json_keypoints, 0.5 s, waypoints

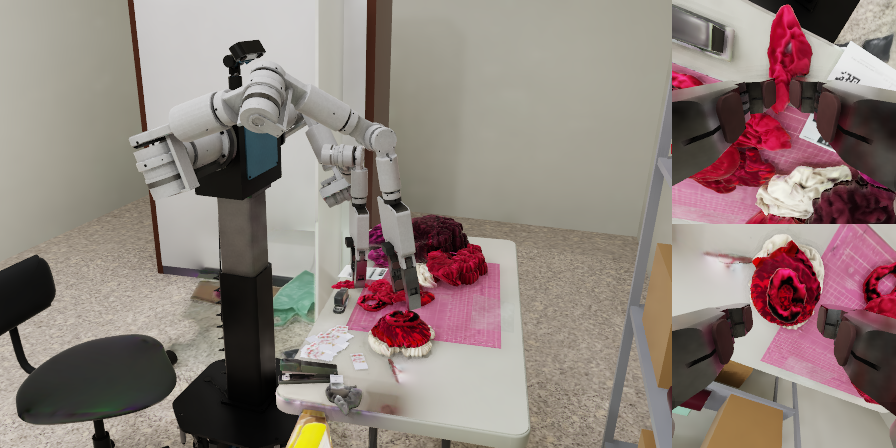R 617 -205 143, 15 9 -99, -53 85 0, 101. L 380 93 6, 0 0 -100, -45 89 0, 28. Camera 955 -1672 900, -33 88 -34, 94 35 0
{"right": {"points": [599.8, -215.4, 260.9, 649.6, -256.1, 142.9, 585.0, -153.8, 142.4]}, "left": {"points": [379.2, 93.0, 125.6, 368.7, 114.6, 5.5, 390.3, 71.4, 5.6]}}

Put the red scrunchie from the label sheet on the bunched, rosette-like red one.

{"right": {"points": [599.5, -216.1, 260.0, 649.2, -256.4, 141.8, 585.1, -153.7, 141.8]}, "left": {"points": [372.6, 83.1, 124.7, 367.0, 106.7, 4.7, 379.2, 59.6, 4.7]}}
